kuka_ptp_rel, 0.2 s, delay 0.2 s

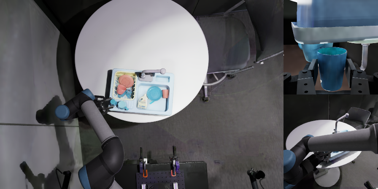R joints -146 -33 57 -25 -158 -1, 574 268 139, 20 -98 -1, 98 20 0, 36. Camera 413 88 1475, 15 -1 -99, -5 -100 0

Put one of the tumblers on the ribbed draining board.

PTP_REL {A1 0.01, A2 0.11, A3 0.05, A4 -0.15, A5 0.01, A6 0.00}
GRIP(0.3)
